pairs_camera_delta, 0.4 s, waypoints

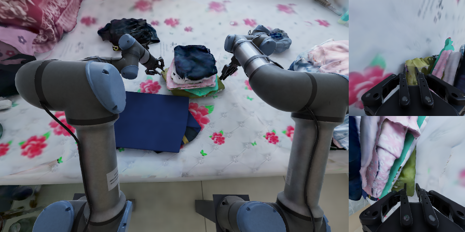R 307 -242 951, -47 62 63, 72 -14 68, 28. L -85 -284 956, 45 19 87, 77 -57 -28, 28. Camera 762, 4 -47 -88

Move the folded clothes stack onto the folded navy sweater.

R: position x=-2 y=+0 z=+0 rotation rx=-0.3 ry=+0.2 rz=-0.1 grip=-28 | L: position x=+2 y=+2 z=+0 rotation rx=+0.0 ry=+0.2 rz=+0.0 grip=-28
